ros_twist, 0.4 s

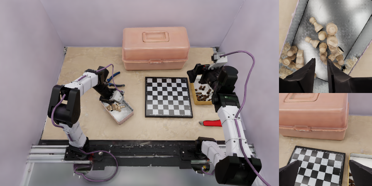R 342 -277 278, 93 25 -27, 22 -96 -15, 89. L 285 174 50, -18 -47 -87, -92 40 -3, 21. Camera -162 13 956, 49 0 -87, -1 -100 0

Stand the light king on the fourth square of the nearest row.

right_twist: {linear: {x: 0.000, y: 0.000, z: 0.000}, angular: {x: 0.00, y: 0.00, z: 0.00}}
right_gripper: {position: 0.089}
left_twist: {linear: {x: -0.001, y: -0.002, z: -0.006}, angular: {x: 0.00, y: 0.00, z: 0.00}}
left_gripper: {position: 0.020}
